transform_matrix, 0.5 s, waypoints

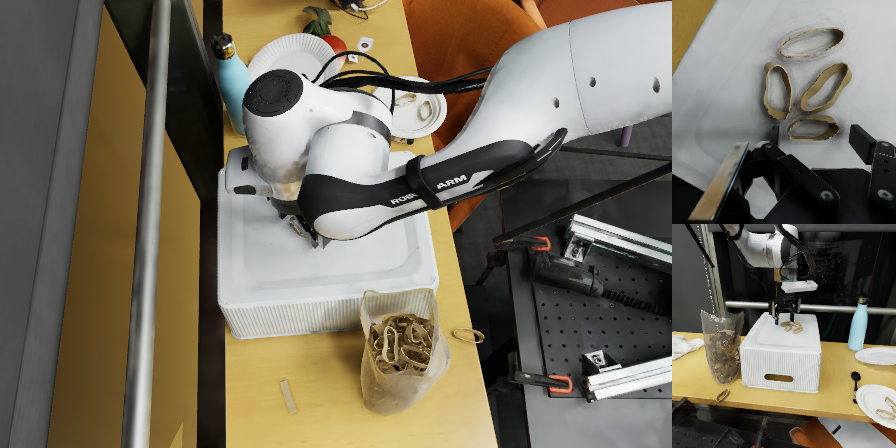R 730 -59 167, -3 1 -100, -76 65 3, 75. Camera 640 332 985, 4 -44 -90, -100 -6 -1
matrix: -0.649 -0.760 -0.030 0.730 -0.760 0.649 0.007 -0.059 0.014 0.027 -1.000 0.167; gripper: 0.075

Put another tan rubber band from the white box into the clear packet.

matrix: -0.649 -0.760 -0.028 0.730 -0.761 0.649 0.006 -0.059 0.013 0.025 -1.000 0.166; gripper: 0.035
